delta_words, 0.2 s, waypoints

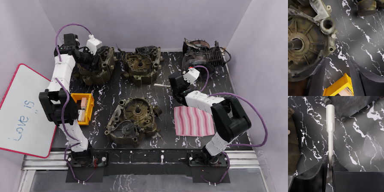R 199 847 592, 29 47 84, 82 34 -47, 8. L -270 749 635, 42 74 52, 77 0 -63, 40. Camera 949, 0 86 51, 100 0 0

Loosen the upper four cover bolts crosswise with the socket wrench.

R left 3 up 3 away 4 ccw 1 tipleft 1 close 8 L right 0 tipaway 0 open 1
